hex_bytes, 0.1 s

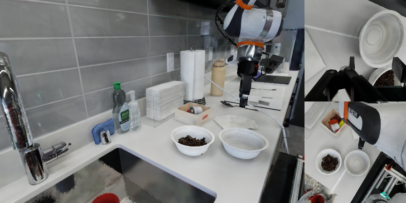R 335 243 625, -19 90 -39, -37 -43 -82, 60. Camera 385, -1 32 95, 100 5 0

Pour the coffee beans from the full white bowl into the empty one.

7FD7FD806800800800519
